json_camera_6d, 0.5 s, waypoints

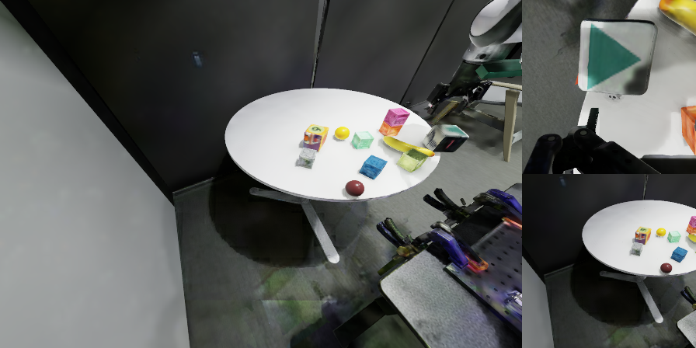R 675 -224 606, 10 70 70, -99 2 13, 88. Camera 455, -8 -70 -71
{"arm": {"position": [0.675, -0.224, 0.606], "rotation": [-0.076, 0.710, -0.700, -0.992, 0.020, 0.128], "gripper": 0.088}}

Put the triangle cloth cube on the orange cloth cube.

{"arm": {"position": [0.712, -0.198, 0.576], "rotation": [-0.137, 0.718, -0.683, -0.987, -0.039, 0.158], "gripper": 0.088}}
